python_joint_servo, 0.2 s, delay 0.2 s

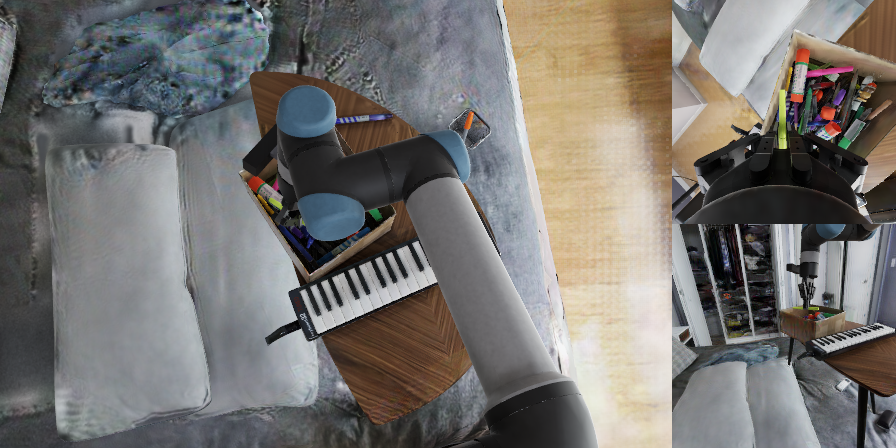R joints -179 -61 80 -99 -81 -40, 627 186 147, -19 14 -97, 63 -74 -23, 11. Camera 362 194 1106, 23 -7 -97, -26 -97 0
arm.servo_j([-3.117, -1.059, 1.396, -1.721, -1.422, -0.698])
arm.gripper.move(0.011)

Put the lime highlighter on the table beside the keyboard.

arm.servo_j([-3.119, -1.068, 1.386, -1.711, -1.424, -0.699])
arm.gripper.move(0.000)
